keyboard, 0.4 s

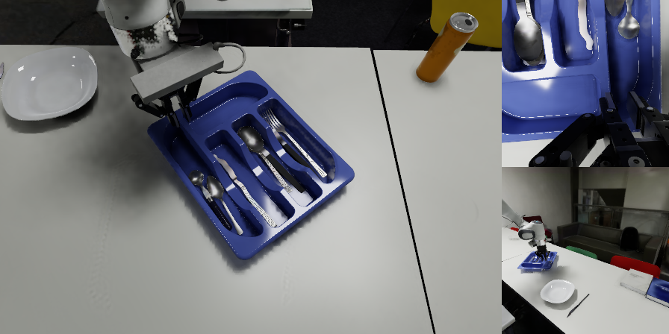R -133 511 366, 9 99 -12, -83 0 -56, 19. Camera 610, 0 89 45, 100 -1 0

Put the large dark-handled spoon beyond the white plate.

> d44 r1 s10 k1 q3
